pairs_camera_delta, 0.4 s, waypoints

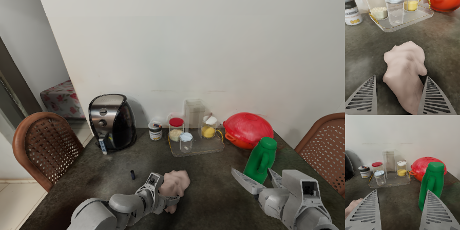R 282 202 498, -2 -14 99, 100 1 2, 119. L -30 363 654, 33 33 89, 88 23 -41, 119. Base. Camera 662, -1 -87 -50

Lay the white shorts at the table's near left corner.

R: position x=+0 y=+0 z=+0 rotation rx=-0.1 ry=+0.0 rz=+0.0 | L: position x=+2 y=-1 z=-2 rotation rx=+0.0 ry=+0.2 rz=+0.1 grip=-62 | base forward=+0 left=+0 turn_left=+0.0
